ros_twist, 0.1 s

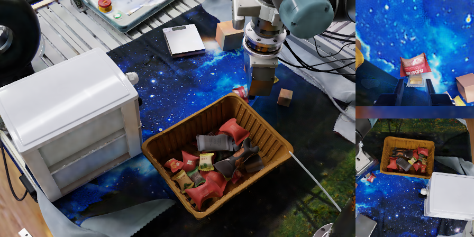R 473 -152 25, 0 1 -100, 72 -69 0, 34. Camera 123 411 724, 46 -40 -79, -65 -76 1

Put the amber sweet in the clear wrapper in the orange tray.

twist: {linear: {x: -0.001, y: -0.001, z: 0.010}, angular: {x: 0.00, y: 0.00, z: 0.00}}
gripper: {position: 0.035}
